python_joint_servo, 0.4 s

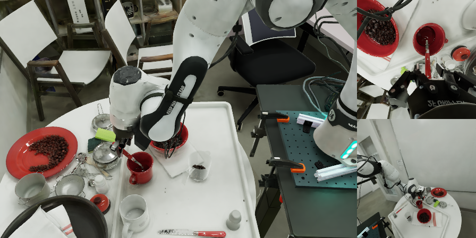R joints 4 51 -4 -103 -6 165 29, 674 -11 125, 19 -9 -98, 37 93 -1, 50. Camera 461 573 875, 3 -70 -71, -100 -5 0
arm.servo_j([0.069, 0.895, -0.078, -1.798, -0.099, 2.878, 0.508])
arm.gripper.move(0.050)

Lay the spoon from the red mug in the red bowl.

arm.servo_j([0.057, 0.900, -0.068, -1.792, -0.094, 2.879, 0.502])
